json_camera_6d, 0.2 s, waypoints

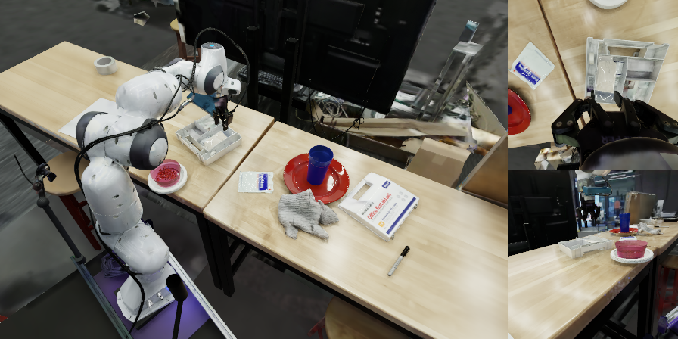R -136 -184 1256, 1 66 75, -70 -53 48, 50. Camera 959, 0 -65 -76
{"arm": {"position": [-0.136, -0.184, 1.256], "rotation": [-0.710, 0.530, -0.462, -0.704, -0.526, 0.478], "gripper": 0.050}}

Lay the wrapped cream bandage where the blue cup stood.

{"arm": {"position": [-0.146, -0.178, 1.287], "rotation": [-0.714, 0.531, -0.457, -0.700, -0.546, 0.461], "gripper": 0.051}}
